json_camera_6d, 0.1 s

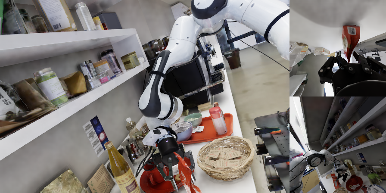R 129 283 633, 29 66 -70, 93 -37 4, 53. Camera 551, -37 -91 -20
{"arm": {"position": [0.129, 0.283, 0.633], "rotation": [0.234, 0.657, 0.716, 0.928, -0.370, 0.036], "gripper": 0.053}}

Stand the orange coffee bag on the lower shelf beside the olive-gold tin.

{"arm": {"position": [0.132, 0.282, 0.630], "rotation": [0.256, 0.641, 0.724, 0.925, -0.380, 0.008], "gripper": 0.012}}
